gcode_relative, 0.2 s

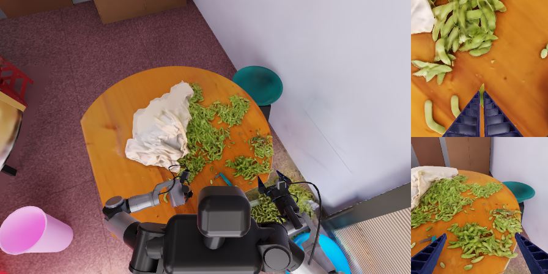R 346 -313 224, 93 27 -25, 28 -96 1, 103. L 315 132 36, 33 -10 -94, -31 -95 -1, 7. Camera -81 44 1408, 48 -3 -88, -1 -100 2

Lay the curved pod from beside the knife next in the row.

T2 G91 G1 X-5.3 Y4.1 Z-3.1 A-0.4 B-0.2 C-0.3 S5.0
